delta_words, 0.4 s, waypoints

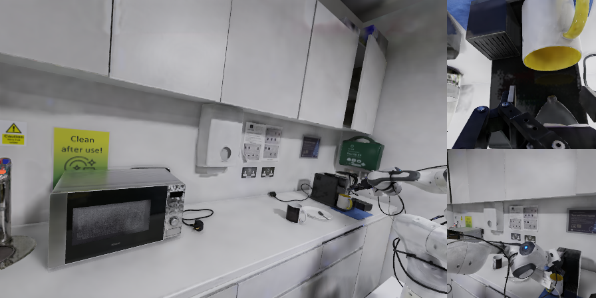R 1021 328 1331, -24 64 73, -95 -1 -30, 76. Camera 501, 1 10 100, 99 -12 0

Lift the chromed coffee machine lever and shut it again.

R left 2 up 83 tipaway 23 ccw 13 tipleft 11 open 1
